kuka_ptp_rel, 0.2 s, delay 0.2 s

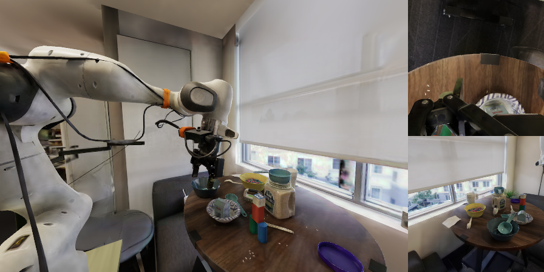R joints -3 -17 -5 -116 -1 86 -17, 395 -61 210, -23 4 -97, -17 98 9, 88. Camera 216 -457 403, 43 90 -7, 90 -44 -2

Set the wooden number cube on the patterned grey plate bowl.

PTP_REL {A1 0.47, A2 2.18, A3 -0.70, A4 2.45, A5 -0.47, A6 1.34, A7 -8.47}
